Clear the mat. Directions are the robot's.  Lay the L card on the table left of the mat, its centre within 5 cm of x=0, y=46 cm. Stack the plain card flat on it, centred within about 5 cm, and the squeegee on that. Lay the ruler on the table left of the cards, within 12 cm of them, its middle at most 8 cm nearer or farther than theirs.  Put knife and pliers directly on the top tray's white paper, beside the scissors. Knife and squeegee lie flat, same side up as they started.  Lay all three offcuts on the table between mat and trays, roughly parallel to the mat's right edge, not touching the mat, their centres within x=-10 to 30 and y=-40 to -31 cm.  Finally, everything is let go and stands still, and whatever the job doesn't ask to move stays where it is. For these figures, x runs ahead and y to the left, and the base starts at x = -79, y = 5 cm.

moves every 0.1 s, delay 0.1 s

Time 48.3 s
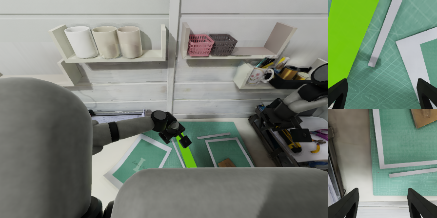C546 R609610328500600502400500501052e618517261 L515651342501600508419505442075e440570292

L536505499506527507500
L525503499504519505500
L518501500503513504500
L510499500502508502500
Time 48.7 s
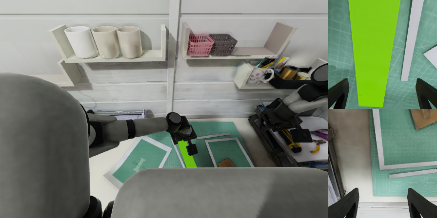C545 R608605328500600501400500500052e616512261 L525650342496599516404501471074e449567297

L505499499501504501500
L502498500
L502498500
L502498500
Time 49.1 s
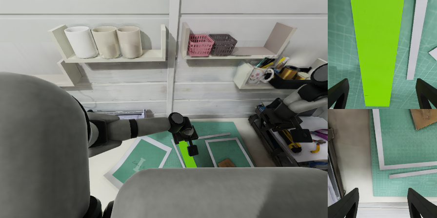C545 R608605327500600501400500500052e616512261 L526650342495598517403500474074e450567298

L502499499
L502499499
hold
hold
hold
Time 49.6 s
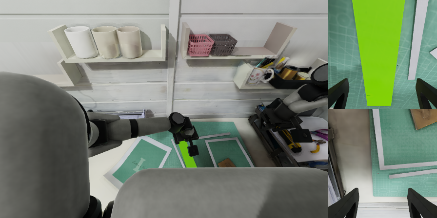C545 R608605327500600501400500500052e616512261 L526649342495598517403500476074e451567298

hold
L501502501
L502505501
L502503500
L502504500
L503505501
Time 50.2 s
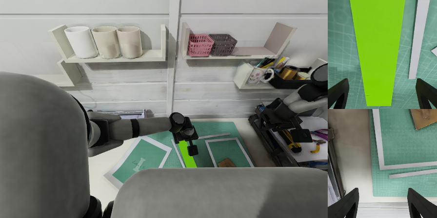C545 R608605327500600501400500500052e616512261 L526651343494598518403498476074e452567298

L504505500
L505505500499501498500
L505506501
L504505500
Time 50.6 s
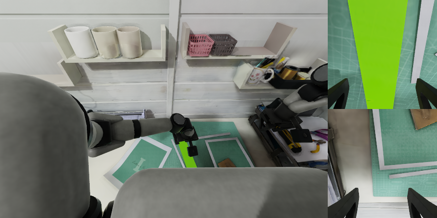C545 R608605327500600501400500500052e616512261 L526653343494598517403498477074e453568299

L505505501
L505506501
L504504500
L504504500
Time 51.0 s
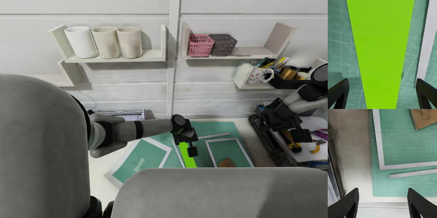C545 R608605327500600501400500500052e616512261 L527656343494598517403498477074e455569299

L504506501
L503507500
L503506499
L503504499
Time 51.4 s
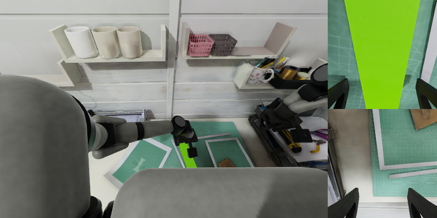C545 R608605327500600501400500500052e616512261 L527658343494598517403498477074e456570298

L503502499
L503502500
L503502500
L503502500
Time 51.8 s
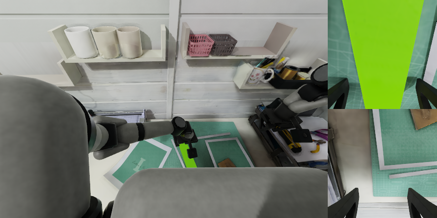C545 R608605327500600501400500500052e616512261 L527659343494598517403498477074e456571298

L502502500
L500500500500500500500
hold
hold
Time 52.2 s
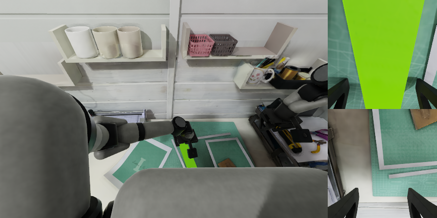C546 R609610327500600501400500500052e618517261 L529664344494598517403498478073e458575298

hold
L500500500500500500460
L500500500500500500460
L500500500500500500460
L499500500500500500460
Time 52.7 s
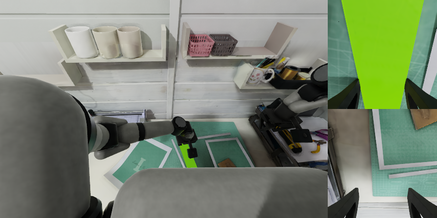C546 R609610327500600501400500500052e618517261 L529664344494598518403498478049e458575298

L499500500500500500460
L499500500500500500460
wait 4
L501491499
L501482499
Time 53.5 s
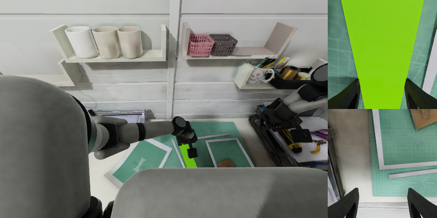C546 R609610327500600501400500500052e618517261 L529664344494598518403498478049e458575298

L494473497
L486469498
L463479495500500502490
L446490490500500503490
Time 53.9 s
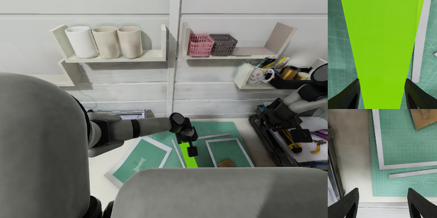C546 R609610327500600501400500500052e618517261 L527655342496598517402499480049e451571298

L431496487499500503490
L430495485499502502490
L429493486500503503490
L430492486500502502490
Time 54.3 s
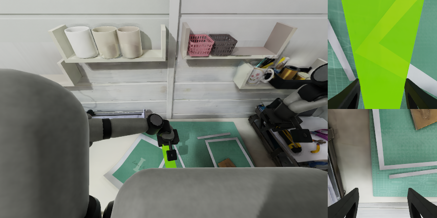C546 R609610327500600501400500500052e618517261 L505654337492598516402495482049e436562292

L430492486500502502490
L430492486501502503490
L431492485500503502490
L432492485500503502490
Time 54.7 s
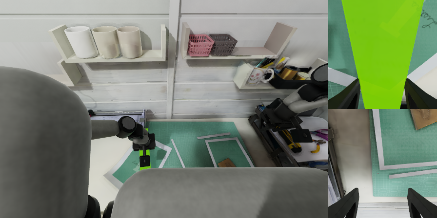C546 R609610327500600501400500500052e618517261 L473652329490598516401492487049e422547280

L431491486501502502490
L433491485500502502490
L433492484500503502490
L432492485500503502490
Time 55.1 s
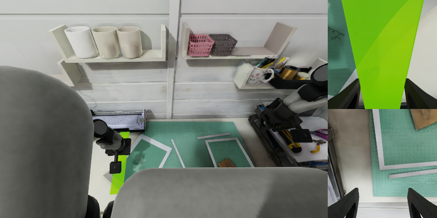C546 R609610327500600501400500500052e618517261 L450651323489598516401490491049e415537270

L428494484500502503490
L430494484500501503490
L432498489
L432504491500501501490
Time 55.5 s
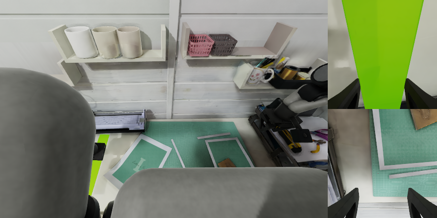C546 R609610327500600501400500500052e618517261 L419649317486597517401487496049e413529262

L436510495
L442513497
L462517501
L483520505
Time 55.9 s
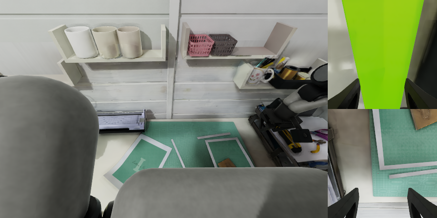C546 R609610327500600501400500500052e618517261 L390652313483597515401483496049e412532262

L501520507502501497490
L506516510503501498490
L505512510504501499490
L505511511504501499490
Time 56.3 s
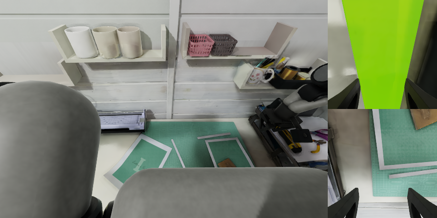C546 R609610327500600501400500500052e618517261 L387660311484598513401484497049e413539265

L505506510503500499490
L505501511504500498490
L505499510504501499490
L504499509503500499490
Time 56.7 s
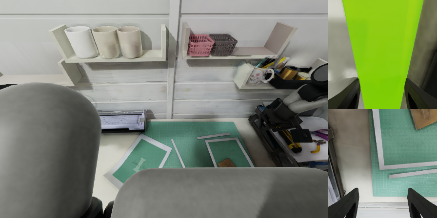C546 R609610327500600501400500500052e618517261 L388662312485598514401485497049e413542266

L504498509503500499490
L504499509503501499490
L503498508503501499490
L502498505
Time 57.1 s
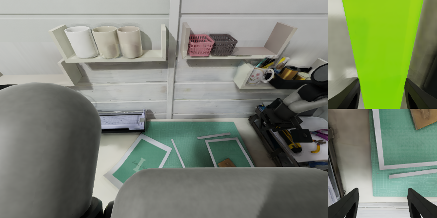C546 R609610327500600501400500500052e618517261 L388663313485598515401485497049e413542266

L500498503
L500498502
hold
hold
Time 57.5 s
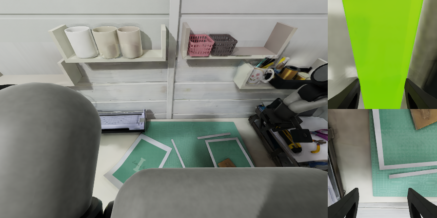C546 R609610327500600501400500500052e618517261 L389662314486598516401486497049e413542266

hold
R493503499 L500499500500500501514
R486507498500499500500 L500499500500500501513
R470514497501497500500 L499491499500500500511
R458519499503496501500 L499484499
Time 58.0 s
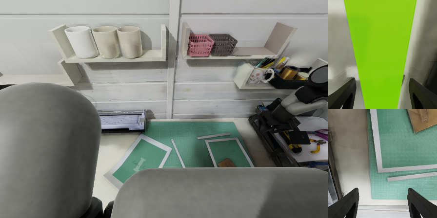C546 R607612326501600501400501500052e618517262 L389662314486598517401486497059e413541266

R445525497503494502494 L499468499499497500500
R442529496503494501494 L499457498498494499500
R438530495502493501492 L501458495494487496500
R437530495502493501500 L503465491491481493500
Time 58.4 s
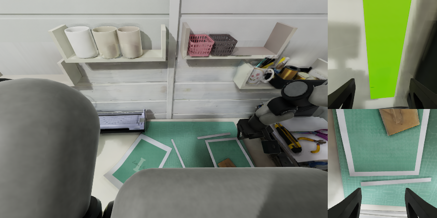C546 R586622325501600505400501492045e617522265 L390650316489598517401490491060e412533263

R437529495503494501495 L511467492489476490500
R437530494503494502500 L515465492488473488500
R437530494503493501495 L513461494489471487500
R438530494503493501500 L509461491488471487500
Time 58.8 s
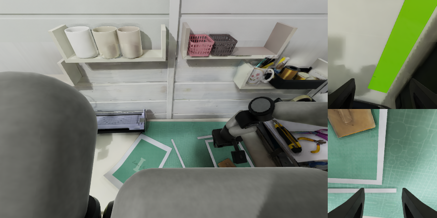C546 R563635323499600508401501484039e615534274 L397638315503600503410503457060e412527262

R435529493503493502494 L511461490488472487500
R436530494503494501500e479550522 L514461492488473487500
R444527495502495501495e477547519 L515461492489473486500
R450524495502496502500 L514462490489473486500
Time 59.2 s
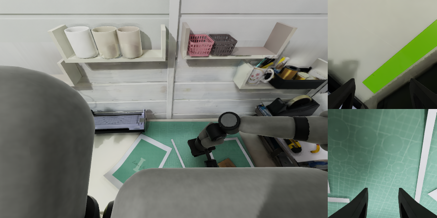C546 R541646320498599511403501475032e609549283 L401624314520598495434509426060e413522260

R466516500502497501500 L514461490489473486500
R476511500 L512460494490472487500
R490506499 L509465495490475489500
R498502500 L511469495491479489500
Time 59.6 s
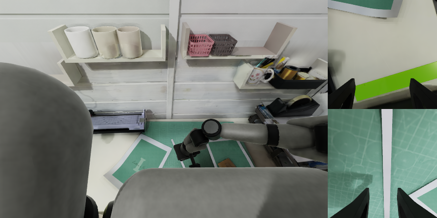C546 R525653319495599512404499470030e602561288 L407608312544589495477506403060e414515253

R501500502 L509478496494485492500
R501500502 L506484496496490495500
R501500502 L504491496497495498500
R501500502 L503496496
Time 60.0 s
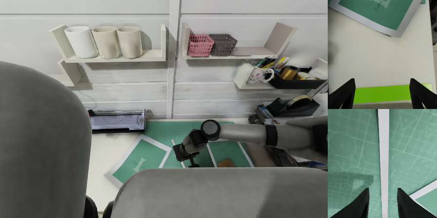C546 R525653319495599512404499470030e601562288 L410600312553585499498500400060e415511248

L502498497
L502499497
L502499497
L501499497
L501499497
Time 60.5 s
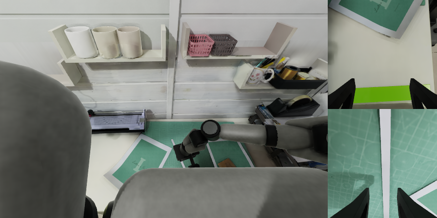C546 R525654319496599513404500471030e601562288 L410600311553584499498500400060e415511247

L501498498
L501498499
hold
hold
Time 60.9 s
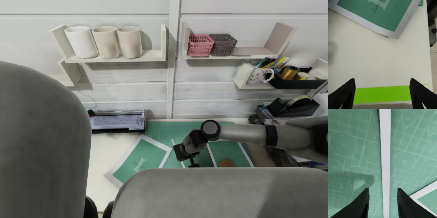C546 R525654319496599513404500471030e601562288 L410600311554584498498499400060e415511247

hold
R499502501501499500500
R498505502
R497505500
R497504499
R497505500500499500500
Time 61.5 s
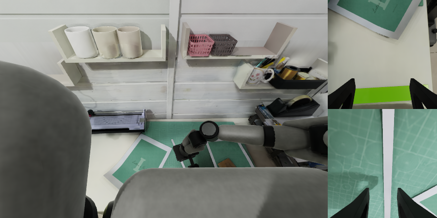C546 R525655320497599514404501470030e601563288 L410600311554584498498499400060e415511247

R496505500
R495505499
R496506499499498501500
R497506499
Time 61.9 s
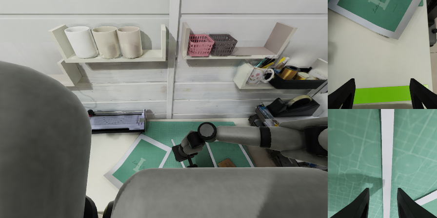C546 R525658321498599515405502470030e599565289 L410600311554584498498499400060e415511247

R497505499
R497505499
R497504498
R497504497
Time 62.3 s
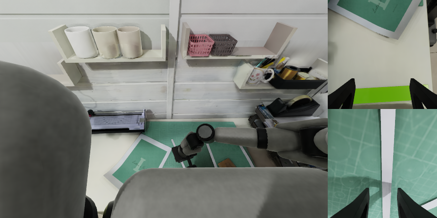C546 R525661321498599515405503469030e598566289 L410600311554584498498499400060e415511247

R497505498
R498504498
R498502498
R498501498
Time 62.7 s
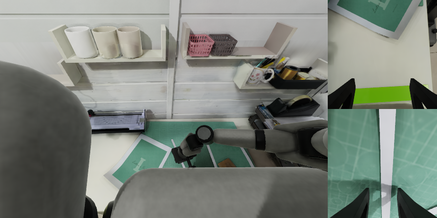C546 R524663321498599515405503469030e597568289 L410600311554584498498499400060e415511247

R498501499
R498501498
R498501498
R500500500500500500500
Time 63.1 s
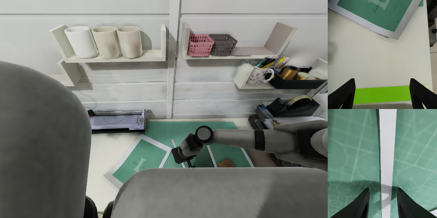C546 R524663321498599515405503469030e597568289 L410600311554584498498499400060e415511247

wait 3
R499500499500500500470
R499500499500500500470
R502500501500500500485
R502499501500500500491
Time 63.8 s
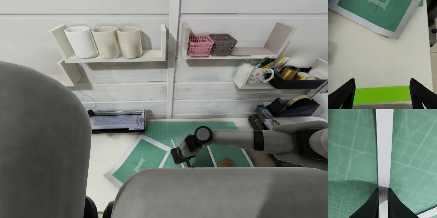C546 R523664320497599515405502469009e597568289 L410600311554584498498499400060e415511247

R502499501500500500492
R502499502500500500491
R502499502
R502499502
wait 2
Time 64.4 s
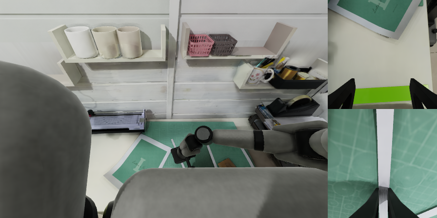C546 R523664321497599515405502469009e597568289 L410600311554584498498499400060e415511247

R501491498
R501481497
R508475498500501499491
R513474500501501498491
R536485503501503494491
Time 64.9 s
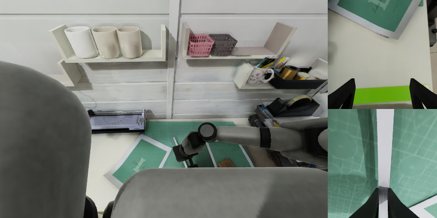C546 R526659321498599515405503470009e599565288 L410600311554584498498499400060e415511247

R552494505501505491491
R565498505500506489491
R568497505500506489491
R569496506501506490491
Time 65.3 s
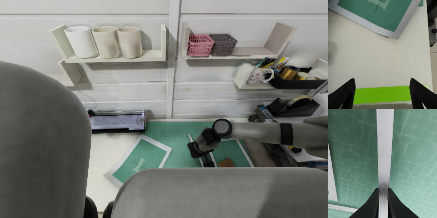C546 R549655324513598517404517477009e607555284 L410600311554584498498499400060e415511247

R569497507501506490491
R571498509501506489491
R569498509502506489491
R568496511502506490491
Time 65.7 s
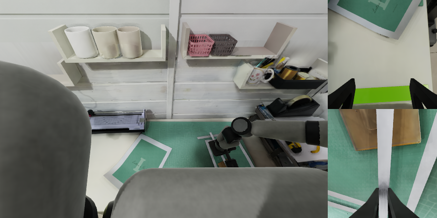C546 R579655327530594516406532486009e612547279 L410600311554584498498499400060e415511247

R568497510501506490491
R568497511502506489491
R566498510502506490491
R557503507501505493491
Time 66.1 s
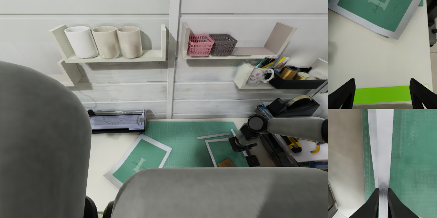C546 R609654332546587516412548496009e615543276 L410600311554584498498499400060e415511247

R551507504501504495491
R536515498
R527519497
R516516499
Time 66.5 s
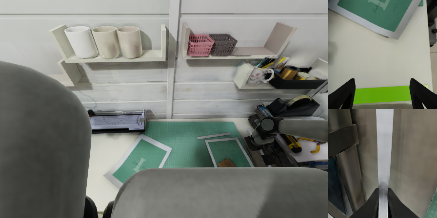C546 R630656334554583515416555501009e615544276 L410600311554584498498499400060e415511247

R506513502
R495508504
R492504504
R490503504
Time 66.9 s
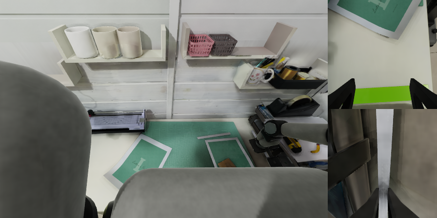C546 R638660332554583513416555501009e615548277 L410600311554584498498499400060e415511247

R490503504
R490503504
R491503503
R493502502
R496500501
